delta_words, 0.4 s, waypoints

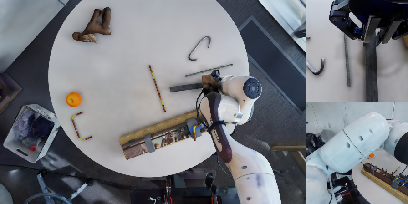R 261 1075 -54, -17 99 -1, 13 1 -99, 27. Camera 1100, -1 99 -13, 100 1 0

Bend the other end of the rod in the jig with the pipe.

R left 9 down 5 near 2 tipnear 1 close 27
